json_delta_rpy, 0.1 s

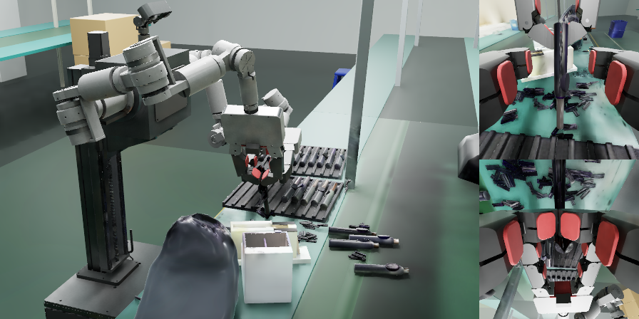R 436 -83 163, -1 37 -93, -100 -7 -2, 2. L 429 -30 167, 11 -97 -21, -99 -9 -10, 106. Camera 935 -1681 852, -32 88 -34, 94 34 0

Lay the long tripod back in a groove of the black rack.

{"right": {"grip": 0.00}, "left": {"position": {"x": -0.5, "y": 0.2, "z": -0.9}}}
